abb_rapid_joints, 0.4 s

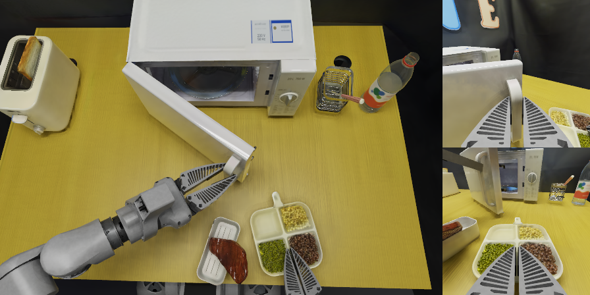R joints -147 -40 7 -137 26 6 -14, 171 -234 37, 88 19 -44, 21 -98 -1, 4. L joints 61 55 33 -133 -49 26 -6, 343 -75 182, 51 -80 -31, -85 -53 0, 22. Base. Camera 204 -85 797, 31 4 -95, 2 -100 -3
T_ROB_R: MoveAbsJ [-146.6,-39.7,7.1,-136.8,25.5,6.0,-13.6], vmax, fine, tool0;
T_ROB_R: g_MoveTo 3.5;
T_ROB_L: MoveAbsJ [61.2,55.5,33.0,-132.7,-48.7,26.2,-5.6], vmax, fine, tool0;
T_ROB_L: g_MoveTo 22.4;
Set_base [0.0,0.0,0.0];

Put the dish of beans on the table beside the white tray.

T_ROB_R: MoveAbsJ [-143.9,-39.4,4.9,-134.0,24.4,7.6,-13.7], vmax, fine, tool0;
T_ROB_R: g_MoveTo 0.0;
T_ROB_L: MoveAbsJ [57.5,44.3,38.3,-132.2,-46.3,34.0,7.6], vmax, fine, tool0;
T_ROB_L: g_MoveTo 0.0;
